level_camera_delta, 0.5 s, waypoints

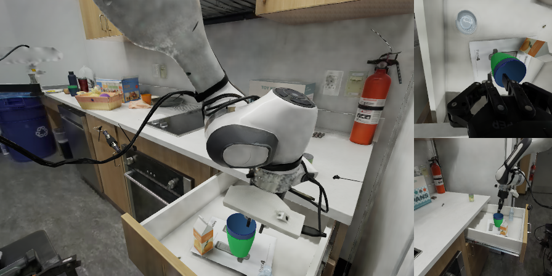R 122 388 395, -3 97 23, -87 -14 47, 28. Camera 537, 0 37 93, 100 0 0

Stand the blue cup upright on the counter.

R501517502498501500500
